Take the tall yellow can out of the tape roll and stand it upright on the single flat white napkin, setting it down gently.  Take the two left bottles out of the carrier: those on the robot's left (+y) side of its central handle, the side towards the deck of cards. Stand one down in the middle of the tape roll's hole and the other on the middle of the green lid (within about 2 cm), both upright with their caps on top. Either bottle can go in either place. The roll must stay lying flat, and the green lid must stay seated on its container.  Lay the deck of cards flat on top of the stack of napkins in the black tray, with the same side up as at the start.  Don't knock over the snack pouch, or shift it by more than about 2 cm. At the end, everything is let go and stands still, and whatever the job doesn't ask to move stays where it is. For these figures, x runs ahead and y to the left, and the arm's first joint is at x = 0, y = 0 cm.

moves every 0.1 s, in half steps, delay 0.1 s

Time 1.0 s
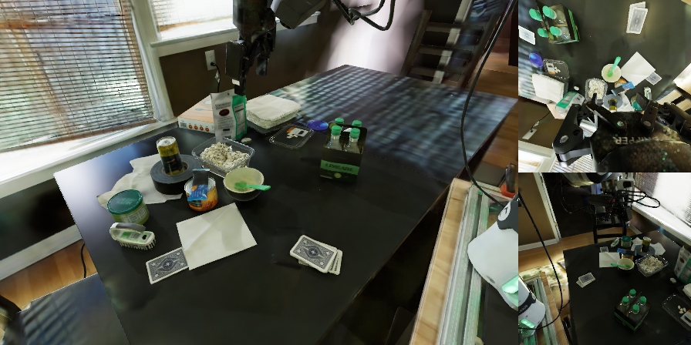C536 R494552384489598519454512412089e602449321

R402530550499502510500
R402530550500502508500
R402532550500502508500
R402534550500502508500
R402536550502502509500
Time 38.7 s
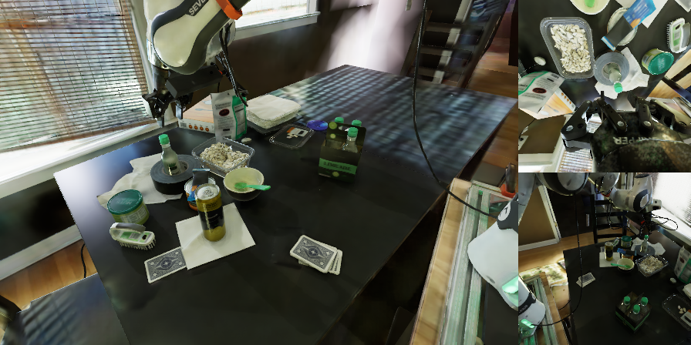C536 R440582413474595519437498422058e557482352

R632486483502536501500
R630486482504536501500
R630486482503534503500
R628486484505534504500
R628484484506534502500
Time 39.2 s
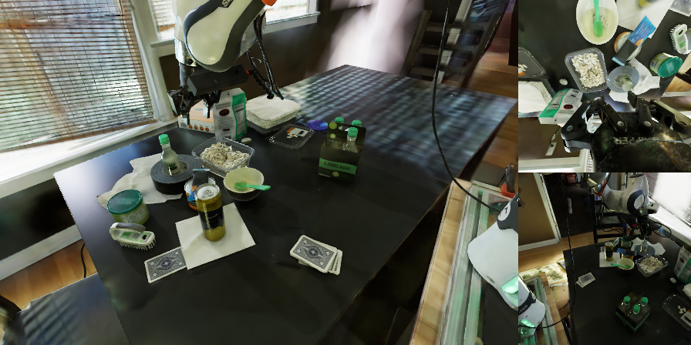C536 R458582412479595522423498436058e565471346

R626484483506534502500
R625484481505534504500
R623484480505534504500
R623486480505534504500
R621486480505534506500
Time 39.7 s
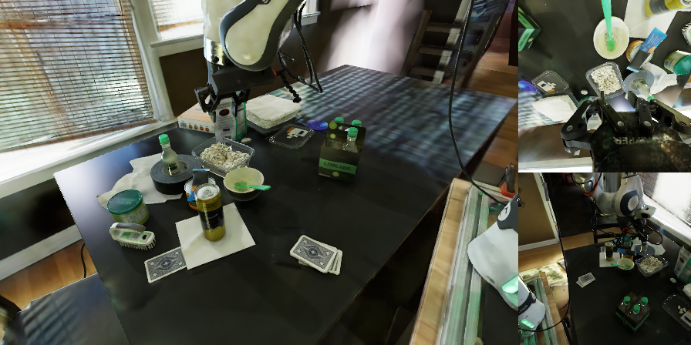C536 R477581412486595527412500453058e574463341

R619486477505534506500
R619486477503532505500
R618486477503532505500
R616486476503532505500
R616486476503532505500
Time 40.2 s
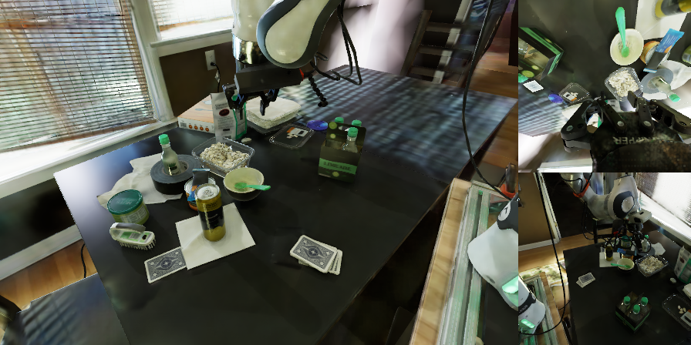C536 R495580412492595530404501471058e583457336

R616488474503532505500
R617488472503532505500
R617488472503532505500
R619488471503532505500
R619488473503534503500
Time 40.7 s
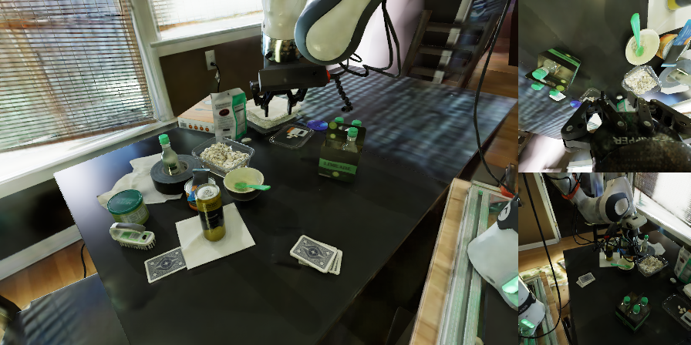C536 R513579411497595532401501489058e593452333

R621486473501534502500
R621486473501534502500
R620488475501532502500
R620490475503532503500
R618494475503532503500
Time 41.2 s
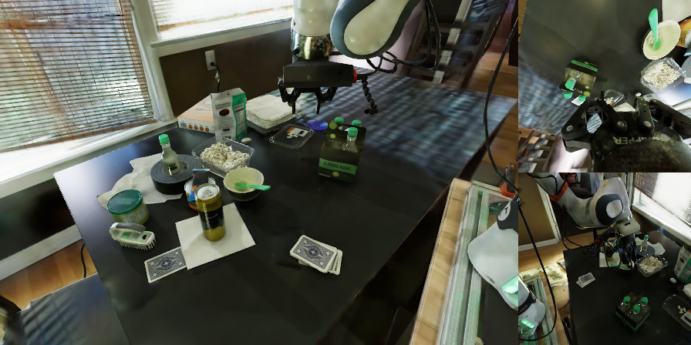C536 R531578411504595532400501509058e604450328

R618496475503532503500
R616502476503532503500
R613506479503532503500
R583506479503522503500
R574512482503520503500
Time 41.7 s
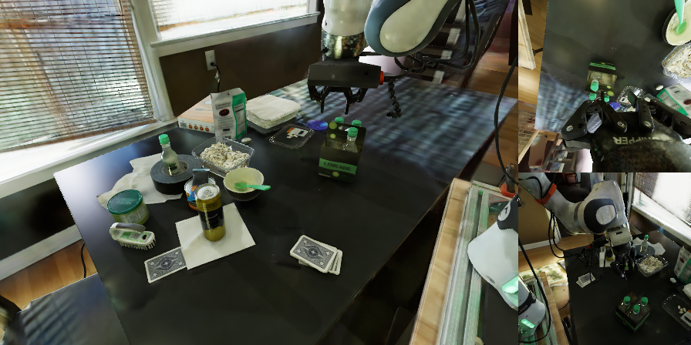C536 R550578410510594531404501527058e613449324

R565516484503518503500
R563520485503518503500
R548516485503512503500
R538518486503510505500
R529520488505508506500
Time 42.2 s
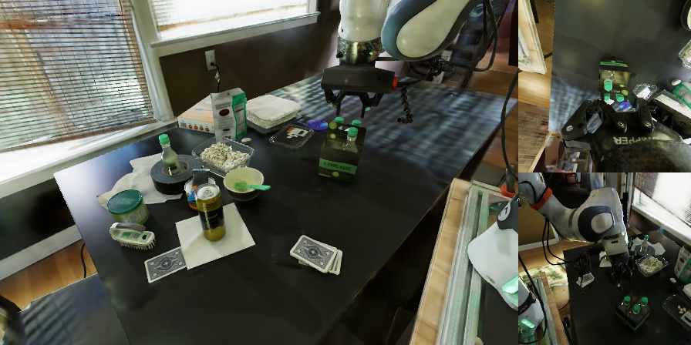C536 R560581411514594530407503536058e615449323

R524522488505506506500
R520524489504506507500
R517524491502504507500
R512526493502504507500
R510528495502502507500
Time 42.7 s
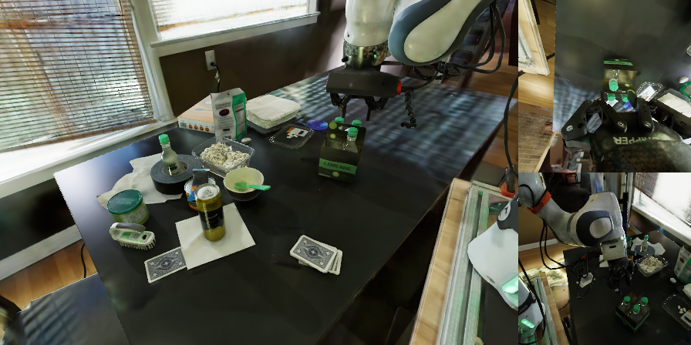C536 R563583411516594530408503539058e615449324

R508530494503502505500
R505526491503502505500
R503520490503502505500
R501514490504502507500
R500510492504502507500
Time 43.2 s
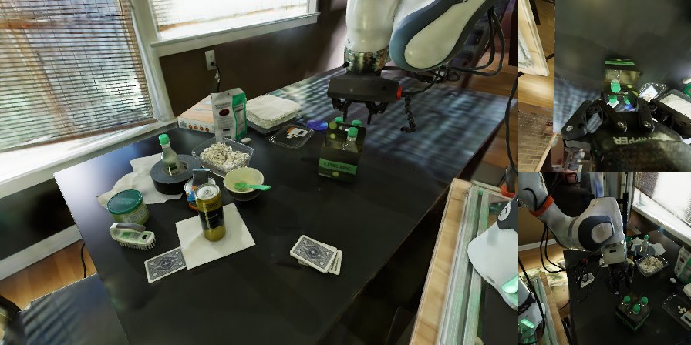C536 R565586412516594530408503539058e613449325

R500508492504502507500
R501510490502500507500
R502510488
R503506490
R502502494
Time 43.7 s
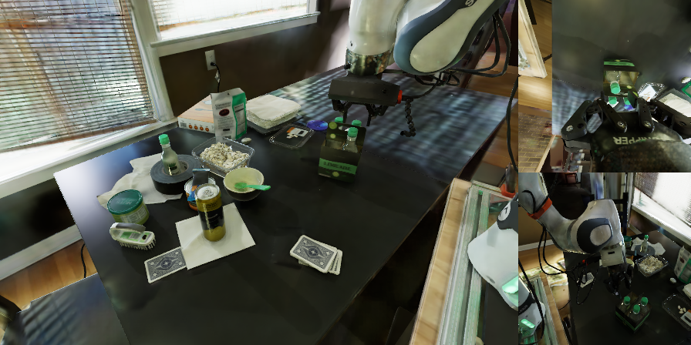C536 R564587411514594531408501540058e613449326

hold
R500496500
R500496500
R500496500
R500496500
R500496500
R500496500
hold
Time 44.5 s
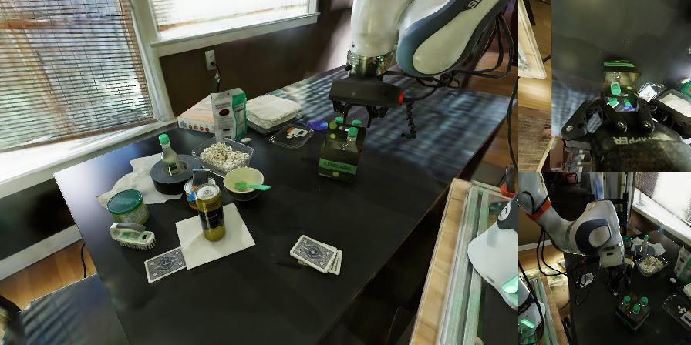C536 R564587411513594531408500540058e613449326

hold
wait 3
R502514507
R501526517
R499528516
R499538518
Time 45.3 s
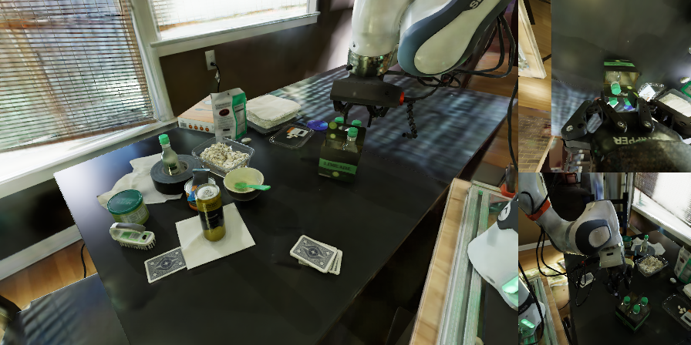C536 R565588411513594531408500539058e613449326

R496542522
R495542524
R495536525
R493534525
R493532523
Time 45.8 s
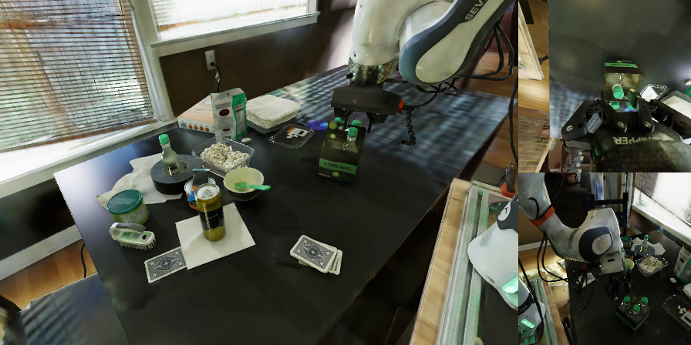C536 R566592412513594531408500539058e610449330

R493532523
R494532521
R494528521
R492522519
R492518519
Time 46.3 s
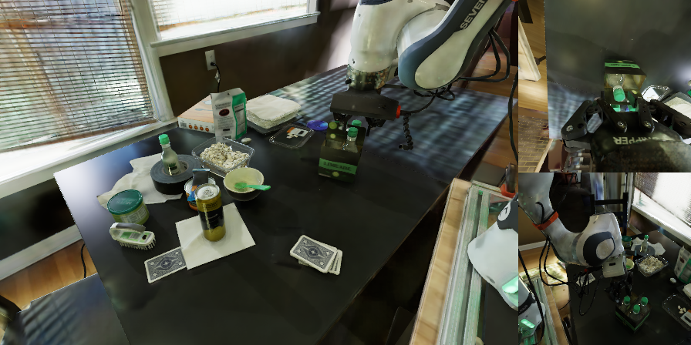C536 R566596413513594531408500539058e607450333

R491514516
R491512516
R492512514
R492512514
R494512513
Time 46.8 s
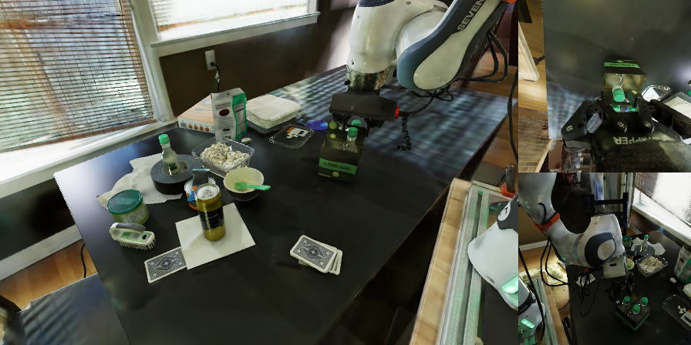C536 R566596414513594531408500539058e605451334

R495510509
R498506506500502500460
R498502501500500500460
R498498499500500500460
R499496498500500500460
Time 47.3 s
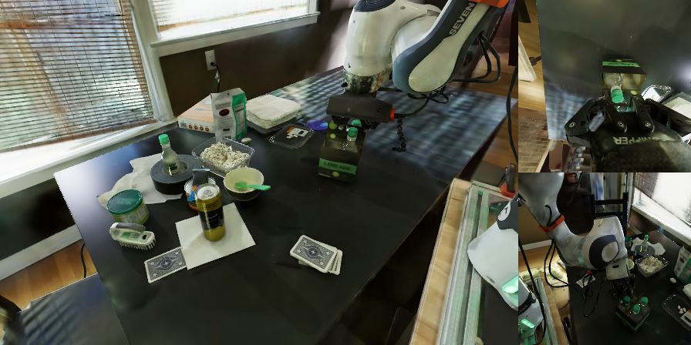C536 R565598416513594531408500540038e603451336

R501496498500500500467
R501496496500500500474
R501496496500500500474
R501496496500500500474
R501496496
R501496496
R501496496
R501496496
R501496496
R501496496
R501496496
R501496498
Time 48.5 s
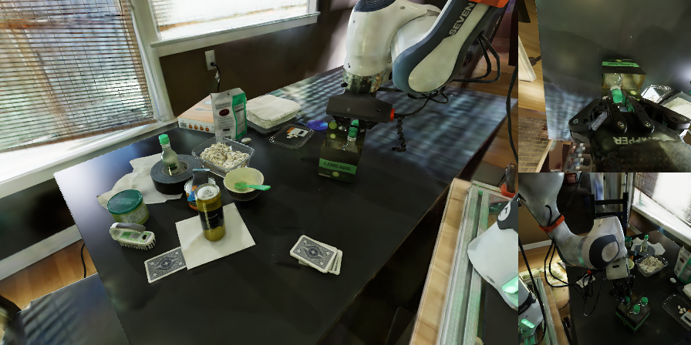C536 R565598415513594531408500540026e603451336

hold
hold
hold
R503476497
R504456493
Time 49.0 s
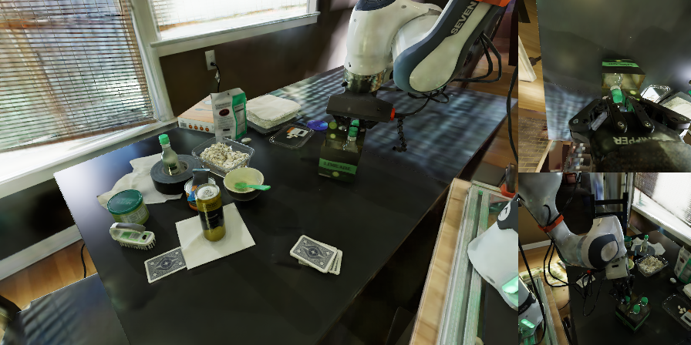C536 R565597415513594531408499540026e604451335

R505428491497500497490
R505410489
R503400490
R502398488
R499398489
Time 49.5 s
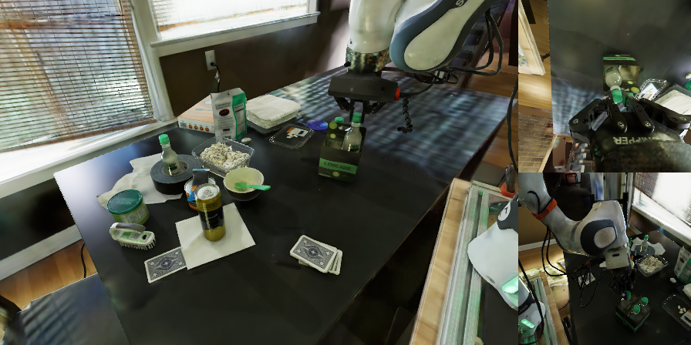C536 R566585416515594531409501542026e613449326

R497400489
R493400488498494501490
R489400488498494501490
R473416473498486501490
R459434456498478501490
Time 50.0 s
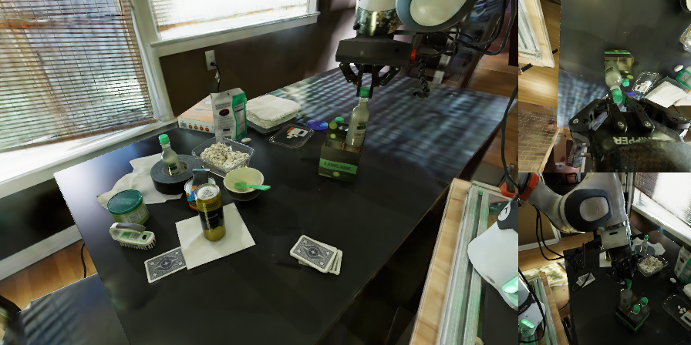C536 R567567414514594532409500541026e625449314

R433462451498470501490
R417484450496468501490
R407498456494466500490
R401506462494468500490
R396508471494468500490
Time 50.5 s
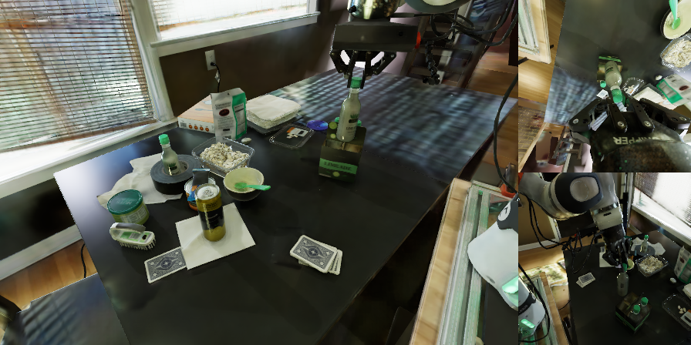C536 R556560406509593535403499526026e630451309

R389508480496468501490
R383510488496468501490
R379510491496468501490
R377512493494468500490
R375514492494470500490
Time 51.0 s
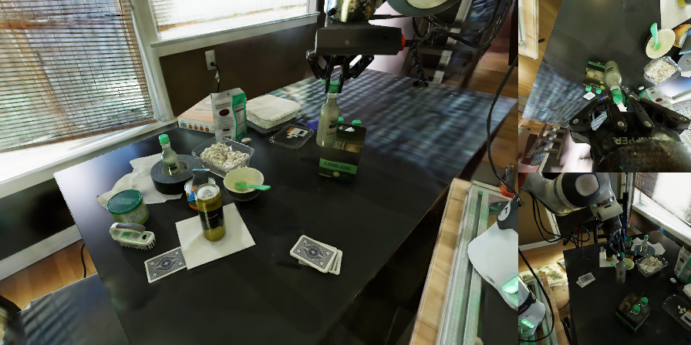C536 R541560400503593536400500509026e627450313

R375514494496470501490
R373514493496470501490
R373516492496468499490
R373516492496468499490
R373516492496468499490
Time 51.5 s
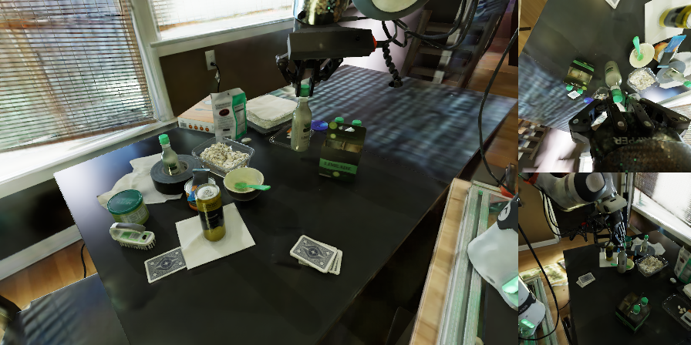C536 R523560397497593535400500492026e618449318

R371518491496470501490
R372518489496470501490
R372518489496468501490
R372518489496468499490
R372520489496468499490
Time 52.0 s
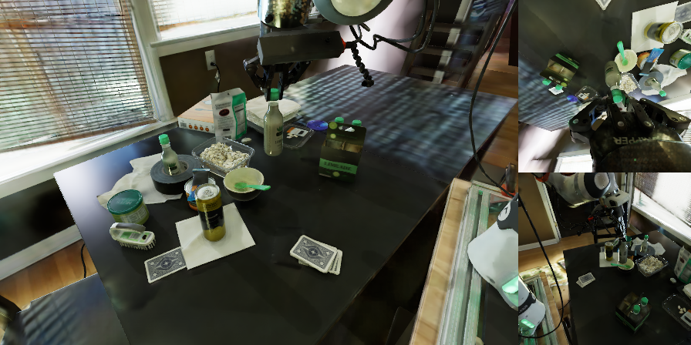C536 R506560393491594534403500475026e607449322

R372520489496470499490
R370522488498470501490
R370522488498470501490
R370524487498468501490
R370524487496468501490
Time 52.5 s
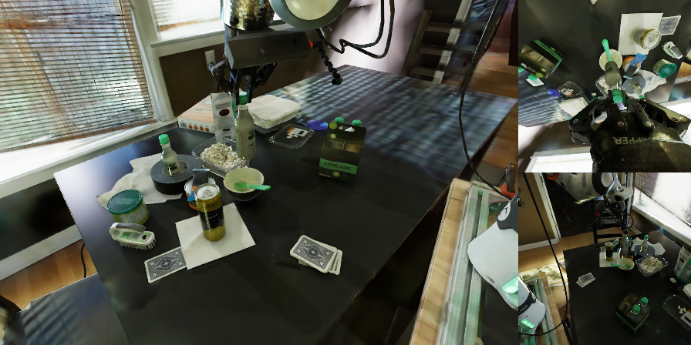C536 R488560389486594532409500459026e597451325

R370524487498468499490
R370524487498470499490
R370526487498470499490
R369528484498470501490
R371528485496468499490
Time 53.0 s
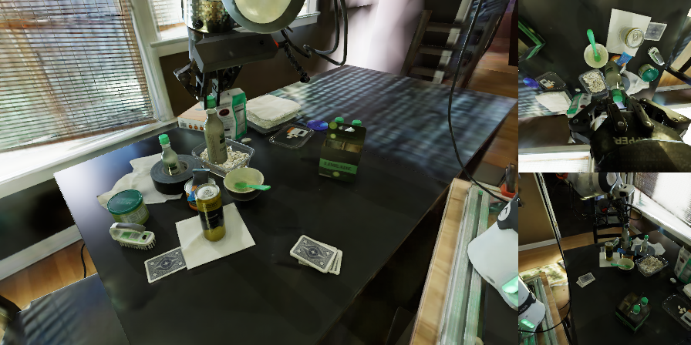C536 R471560385481594529417501444026e586454328

R371528485496468499490
R371528485498470499490
R373530485498470499490
R375532484497470497490
R375532484497470497490
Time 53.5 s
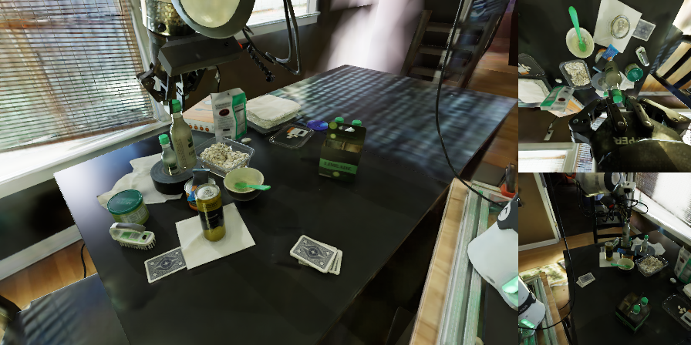C536 R452560381475593525429500430026e575459331

R375532484497470497490
R377534484497470497490
R377536484497470497490
R377538484497470497490
R377542484497470497490
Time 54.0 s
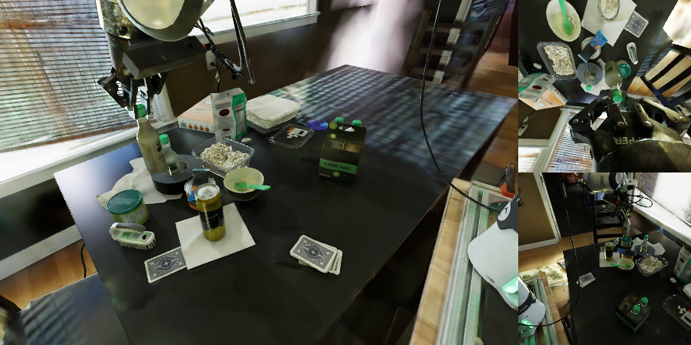C536 R435560377471593521442500419026e564467334

R377548484497470497490
R377554484497470497490
R385564487495472496490
R395570488494476498490
R411570490496480499490
